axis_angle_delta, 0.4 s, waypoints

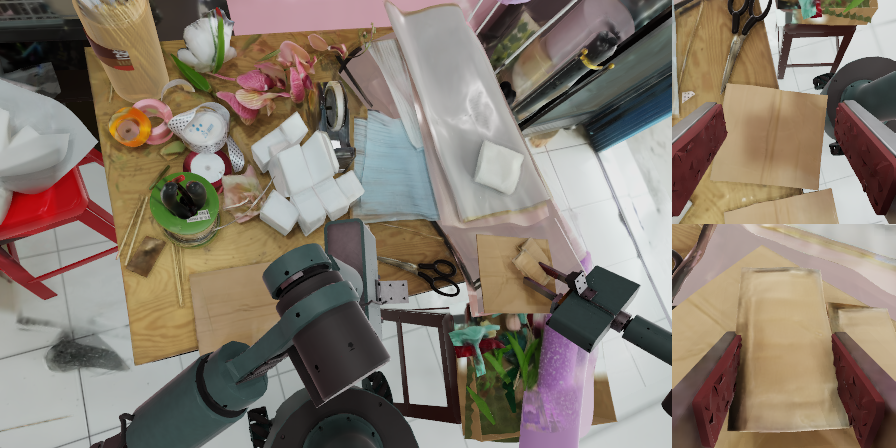R 380 -352 57, 70 32 -64, 42 -91 0, 37. L 413 30 183, -11 -50 -86, -98 21 0, 50. Camera 407 221 721, 21 -28 -94, -24 -94 23

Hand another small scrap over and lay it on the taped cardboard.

right position: -0.1 0.0 -0.4; rotation: -0.34 0.93 -0.12 0.3; gripper: 2.6
left position: 0.0 0.0 0.0; gripper: 4.8
